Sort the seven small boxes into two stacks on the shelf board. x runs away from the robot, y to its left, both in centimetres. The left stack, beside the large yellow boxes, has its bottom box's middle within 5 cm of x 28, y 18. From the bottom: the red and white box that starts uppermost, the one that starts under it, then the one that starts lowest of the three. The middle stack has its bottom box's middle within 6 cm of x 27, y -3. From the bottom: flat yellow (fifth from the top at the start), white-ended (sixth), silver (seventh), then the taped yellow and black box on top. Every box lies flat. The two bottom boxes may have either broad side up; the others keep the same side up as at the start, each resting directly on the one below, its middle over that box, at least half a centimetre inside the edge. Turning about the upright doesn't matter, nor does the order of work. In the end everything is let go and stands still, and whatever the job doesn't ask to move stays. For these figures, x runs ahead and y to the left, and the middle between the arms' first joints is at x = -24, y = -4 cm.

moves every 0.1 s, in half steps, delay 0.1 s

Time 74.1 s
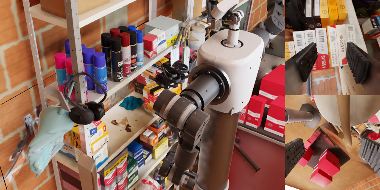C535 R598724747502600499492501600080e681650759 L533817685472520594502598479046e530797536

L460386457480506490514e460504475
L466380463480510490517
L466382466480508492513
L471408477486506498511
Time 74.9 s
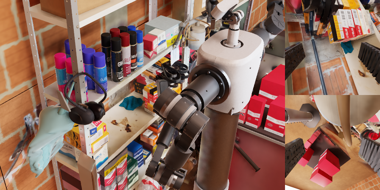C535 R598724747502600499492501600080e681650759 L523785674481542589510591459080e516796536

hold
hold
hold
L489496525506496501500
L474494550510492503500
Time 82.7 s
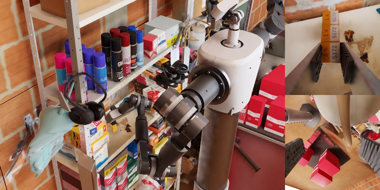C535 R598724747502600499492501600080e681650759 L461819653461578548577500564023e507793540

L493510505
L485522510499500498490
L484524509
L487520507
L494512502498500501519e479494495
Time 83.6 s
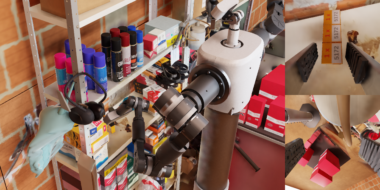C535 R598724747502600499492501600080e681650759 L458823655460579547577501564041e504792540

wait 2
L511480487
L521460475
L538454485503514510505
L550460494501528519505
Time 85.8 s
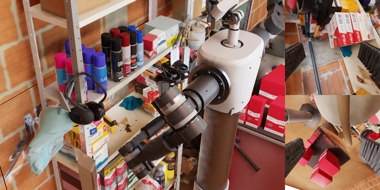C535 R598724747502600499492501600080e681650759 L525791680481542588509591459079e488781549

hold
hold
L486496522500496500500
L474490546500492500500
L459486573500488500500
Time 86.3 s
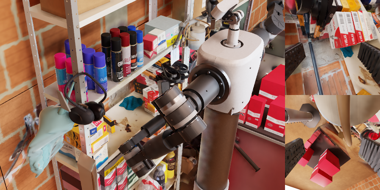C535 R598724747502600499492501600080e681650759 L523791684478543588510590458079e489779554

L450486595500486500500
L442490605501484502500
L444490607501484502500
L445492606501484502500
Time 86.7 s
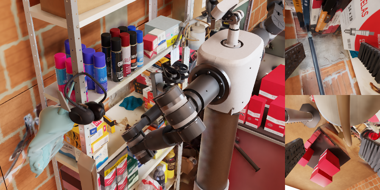C535 R598724747502600499492501600080e681650759 L510790705468543584515590459079e493772568

L442494605501484502500
L461502580496488498500
L471512555490490497500
L487530529483496493500
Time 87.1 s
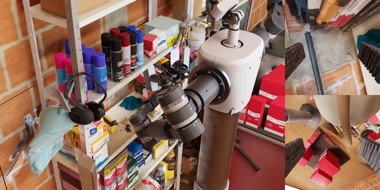C535 R598724747502600499492501600080e681650759 L501792722461546579521589458079e499764581

L499544508477500489500
L512522489488500494500e489480513
L523502474e477492495
L522496469
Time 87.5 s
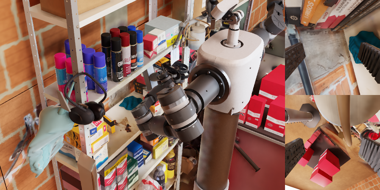C535 R598724747502600499492501600080e681650759 L503797721463556574525583450079e500760585

L521502468
L522502469
L520502473
L510482486511500505500e480500490
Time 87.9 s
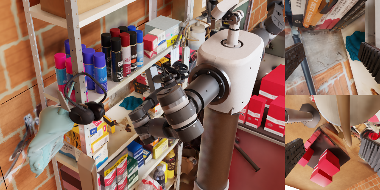C535 R598724747502600499492501600080e681650759 L507796714463555575524583450078e497762582

L503462498521500509500e477498489
L509468481521508512500
L518480463521514512500
L530500432521522509495
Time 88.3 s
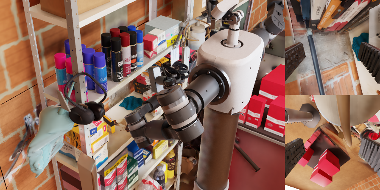C535 R598724747502600499492501600080e681650759 L510788711463539585516592464079e491766574

L543512408520532508495
L542518397522534507493
L538518392523534505494
L533532408520528503490
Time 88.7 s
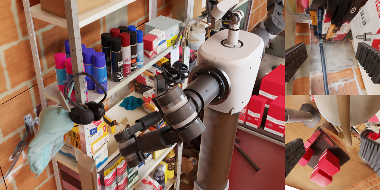C535 R598724747502600499492501600080e681650759 L522788691487519597503598481071e483775553

L521542426517520503492e505546393
L506564454517508503486e533550420
L496584473516500501488
L495580486511498502488
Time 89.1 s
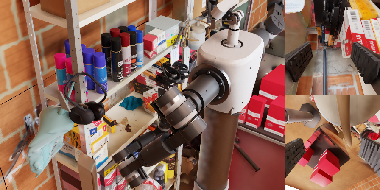C535 R598724747502600499492501600080e681650759 L526799681496505600501600495054e483782537

L500562490510500500492
L499532496
L500510500
hold
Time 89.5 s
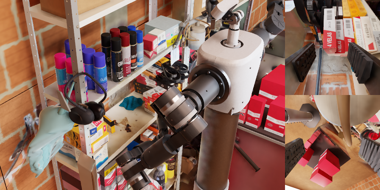C535 R598724747502600499492501600080e681650759 L525808679496501600500600499047e486784536

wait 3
L498498521500500500494
L496498542501500502494
L498496548501500502493
L498496546500500500494
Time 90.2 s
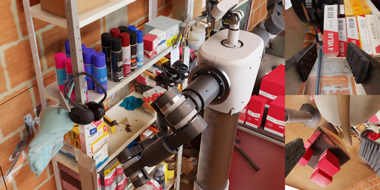C535 R598724747502600499492501600080e681650759 L525807686496500600500600500039e487783541

L501496526500500500469
L501496509500500500470
L500498500500500500485
L500500500500500500485
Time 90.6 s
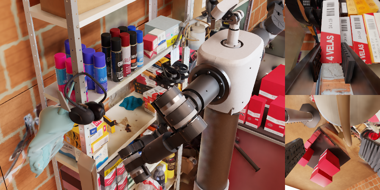C535 R598724747502600499492501600080e681650759 L525807689496500600500600500024e487783544

L500502500500500500485
hold
L496480491
L494462482
L482462468500494500490
L474468460500490500490
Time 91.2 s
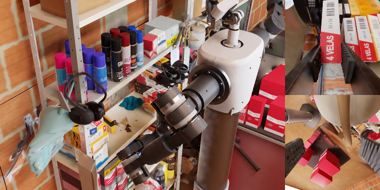C535 R598724747502600499492501600080e681650759 L523801686494500600499600499024e487784539

L454500439500480497490
L437530422500470497490
L430550410499464498490
L427552402497462500490e550536415
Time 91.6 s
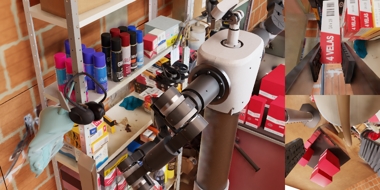C535 R598724747502600499492501600080e681650759 L511804671474500596500600500024e490788527

L429554401497462500490e553532420
L432556401499462498490
L438560399499464498490
L440560398499466498490
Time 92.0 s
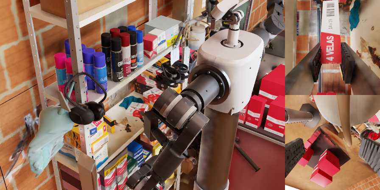C535 R598724747502600499492501600080e681650759 L496813650448500585500600500024e499793513

L440562398499466498490
L439560401499466498490
L444558405497468500490
L447556408497468500490e545510470
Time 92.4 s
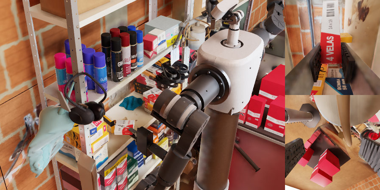C535 R598724747502600499492501600080e681650759 L482825629427500569500600500024e506795504

L461542432500476500490e538508480
L472530451500482500490
L488512479500492500490
L499504496
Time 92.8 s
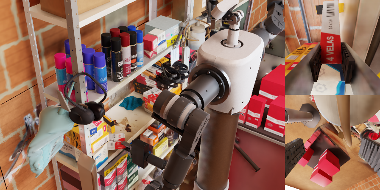C535 R598724747502600499492501600080e681650759 L475832617419501558500600499024e511796501

hold
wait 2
L493516505
L489532508
L488528511
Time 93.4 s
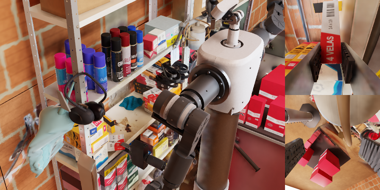C535 R598724747502600499492501600080e681650759 L474835618418501558500600500024e512797502

L487520512
L493510507500500500519
L500502503500500500519
L500500500500500500510
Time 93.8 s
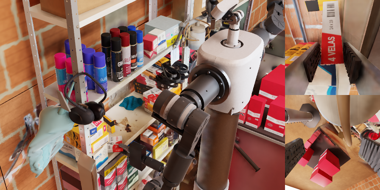C535 R598724747502600499492501600080e681650759 L472838619418500558500600500042e512797505

hold
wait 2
L520500486
L539500472
L550496481498504497506
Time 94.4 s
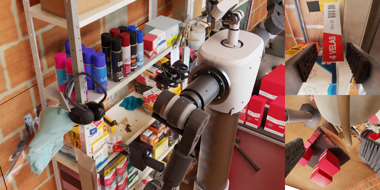C535 R598724747502600499492501600080e681650759 L476837617418500558500600500042e512797503

L553488494497508495506
L557470531494516492521
L563454563490524490520
L563442581491528487516
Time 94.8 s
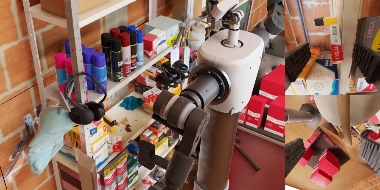C535 R598724747502600499492501600080e681650759 L488832623426508567505600494068e514797500

L563436588491528487510
L565434594489528488505
L563436595489528488500e507506537
L561432596490530490500e507506547
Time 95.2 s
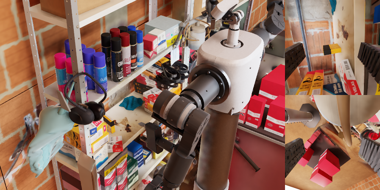C535 R598724747502600499492501600080e681650759 L503820643444522580511598481079e512797506

L561432596489530491500
L561430599489528491500
L560432602487528492500
L560430597488528494500
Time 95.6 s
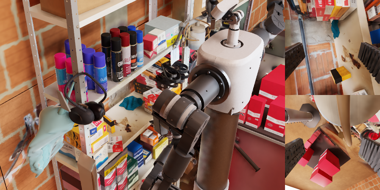C535 R598724747502600499492501600080e681650759 L515809663464535587512594467079e510796520

L555428594489528495500
L542444573493520497500
L530456552496514498500e488480563
L516476526497508500500
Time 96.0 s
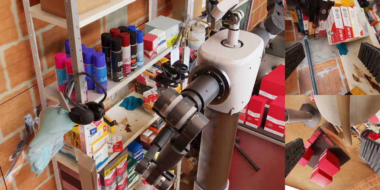C535 R598724747502600499492501600080e681650759 L525798678480543588509590458079e506793537

L505490507
hold
hold
L486494525506494501500
L470490548511488502500
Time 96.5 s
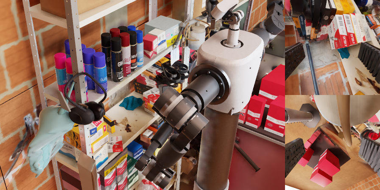C535 R598724747502600499492501600080e681650759 L524797681479541589509591460079e506791542

L456490573511490502500
L446488593510494503500
L437486604507504503500
L434492606504512502500
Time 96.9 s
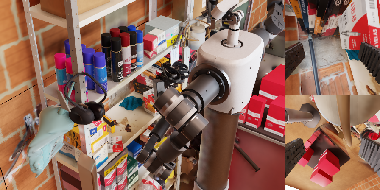C535 R598724747502600499492501600080e681650759 L514795699477535591510594467079e504786552

L430488604502514503500
L429490600502514503500e442430573
L449502573497514502500e443430561
L468518548487514502500
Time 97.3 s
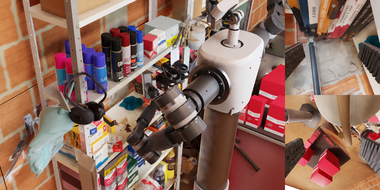C535 R598724747502600499492501600080e681650759 L501796718486535593506594466079e494774566

L485532528481516501500
L502542513477518502500
L508522494487510502500
L509496481
